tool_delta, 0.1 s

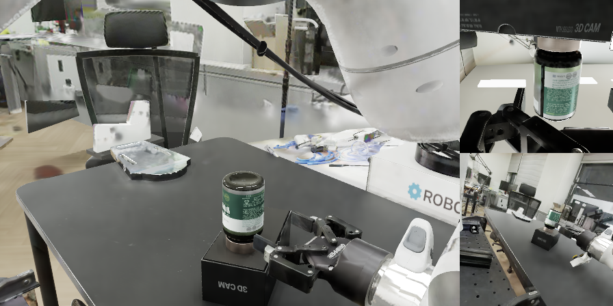R 64 316 536, -74 -7 67, -67 1 -74, 88. Camera 449, 0 35 94, 100 0 0

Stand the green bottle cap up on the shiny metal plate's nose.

R508498558502502501500
